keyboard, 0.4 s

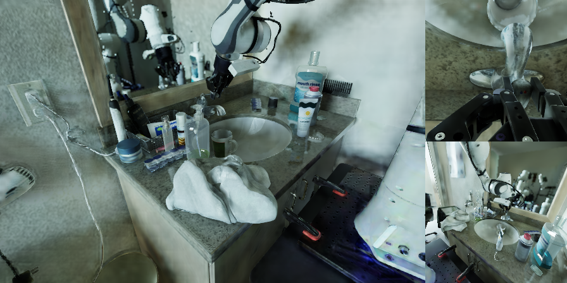R 6 276 848, -24 94 24, -70 0 -71, 27. Camera 396, -1 50 87, 100 2 0

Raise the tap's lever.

> a12 r17 w12 x27
